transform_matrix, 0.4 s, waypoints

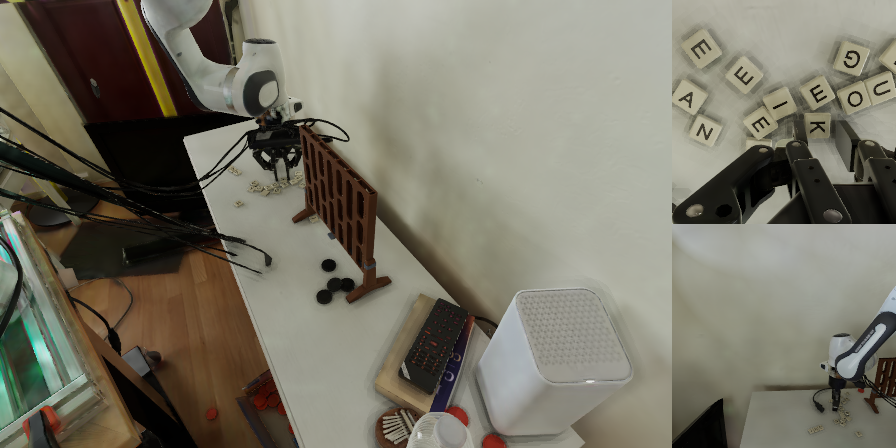R 626 84 13, 0 0 -100, -81 59 0, 29. Camera 182 -580 568, 50 52 -69, 69 -72 -3
matrix: -0.588 -0.809 -0.004 0.626 -0.809 0.588 0.001 0.084 0.002 0.003 -1.000 0.013; gripper: 0.029

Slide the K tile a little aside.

matrix: -0.584 -0.811 -0.002 0.628 -0.811 0.584 -0.002 0.084 0.003 0.001 -1.000 0.013
